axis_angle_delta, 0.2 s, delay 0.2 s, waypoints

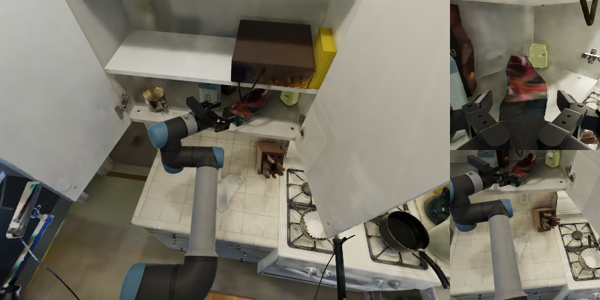R 727 37 562, 70 -68 -24, -70 -72 0, 85. Camera 155 -43 1186, 53 8 -84, 15 -99 0

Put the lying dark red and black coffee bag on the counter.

position: -0.6 0.8 -0.8; rotation: -0.02 0.18 -0.98 0.8; gripper: 8.5
